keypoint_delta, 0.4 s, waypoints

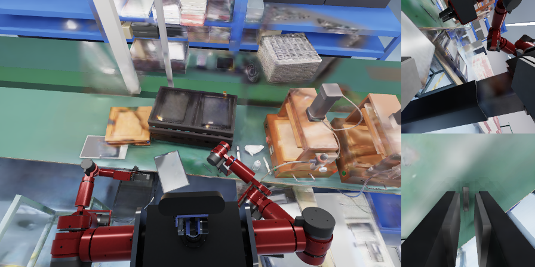R 120 1227 538, 0 100 0, 60 0 -80, 11. L -290 1124 446, 99 8 -9, 4 -91 -41, 78. Camera 1253, 0 84 54, 100 0 0

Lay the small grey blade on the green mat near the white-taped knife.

R499509502504499497498499504 L500500500500500500500500500
